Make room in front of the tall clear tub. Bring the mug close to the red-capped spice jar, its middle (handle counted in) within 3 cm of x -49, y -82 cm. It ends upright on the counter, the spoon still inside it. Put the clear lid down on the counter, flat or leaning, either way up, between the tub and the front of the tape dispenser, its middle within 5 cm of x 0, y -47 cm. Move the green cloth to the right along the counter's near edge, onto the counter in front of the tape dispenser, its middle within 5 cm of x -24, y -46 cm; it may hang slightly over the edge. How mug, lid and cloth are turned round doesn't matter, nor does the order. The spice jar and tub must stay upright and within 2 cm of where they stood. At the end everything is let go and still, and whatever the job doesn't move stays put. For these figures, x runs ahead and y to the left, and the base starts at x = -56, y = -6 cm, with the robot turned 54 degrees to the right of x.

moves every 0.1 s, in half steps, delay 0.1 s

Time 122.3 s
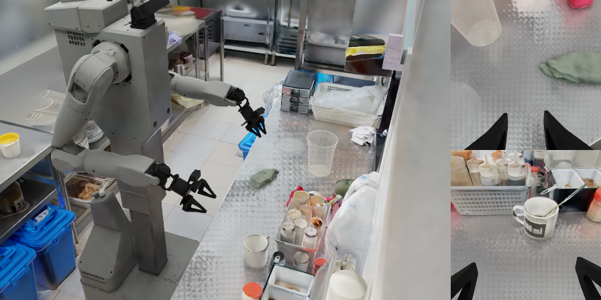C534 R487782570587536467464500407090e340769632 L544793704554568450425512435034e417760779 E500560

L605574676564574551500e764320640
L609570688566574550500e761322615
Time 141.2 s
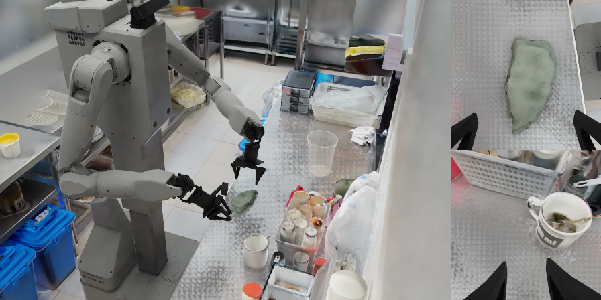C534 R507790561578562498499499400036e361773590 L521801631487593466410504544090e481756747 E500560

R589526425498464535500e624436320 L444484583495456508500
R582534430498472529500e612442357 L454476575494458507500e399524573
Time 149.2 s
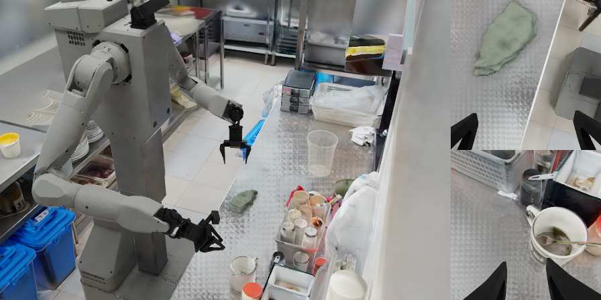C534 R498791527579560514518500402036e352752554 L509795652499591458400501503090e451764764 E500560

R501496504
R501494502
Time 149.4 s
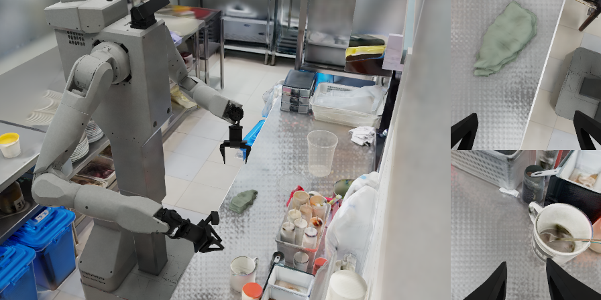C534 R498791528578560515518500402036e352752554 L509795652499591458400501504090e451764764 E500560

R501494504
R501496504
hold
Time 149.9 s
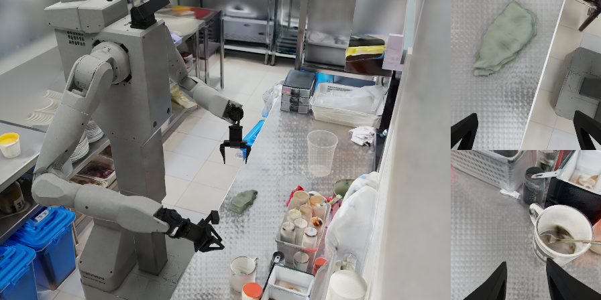C534 R498791528579560515518500402036e352752554 L509795652499591458400501504090e451764764 E500560

hold
hold
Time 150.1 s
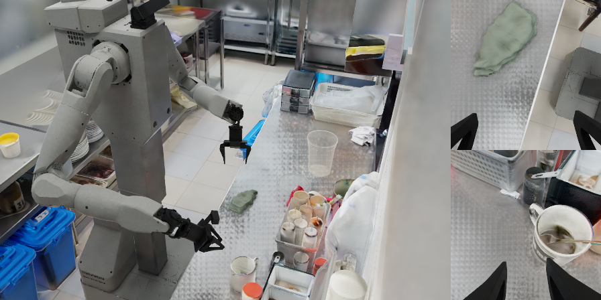C534 R498791528579560515518500402036e352752554 L509795652499591458400501504090e451764764 E500560

hold
hold
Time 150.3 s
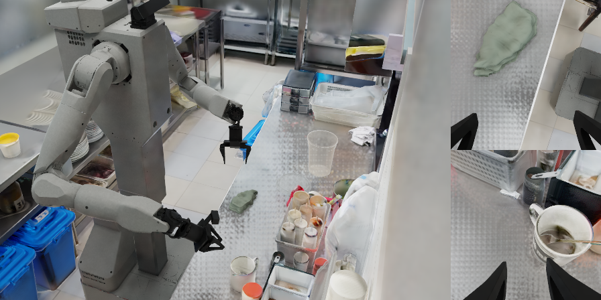C534 R498791528579560515518500402036e352752554 L509795652499591458400501504090e451764764 E500560

hold
hold
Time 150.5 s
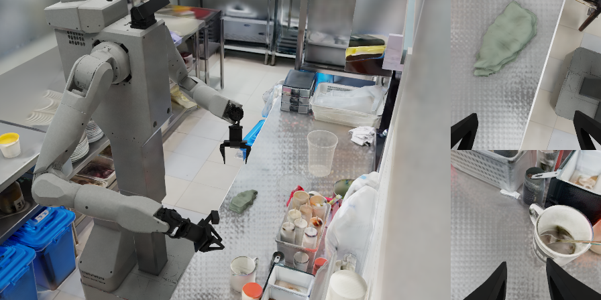C534 R498791528579560515518500402036e352752554 L509795652499591458400501504090e451764764 E500560

hold
hold
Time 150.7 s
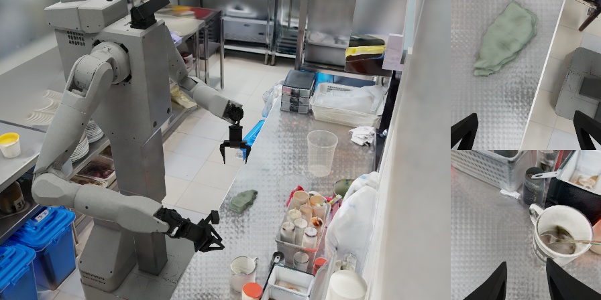C534 R498791528579560515518500402036e352752554 L509795652499591458400501504090e451764764 E500560

hold
hold
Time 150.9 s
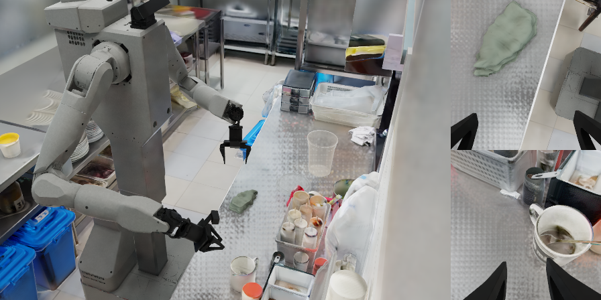C534 R498791528579560515518500402036e352752554 L509795652499591458400501504090e451764764 E500560

done
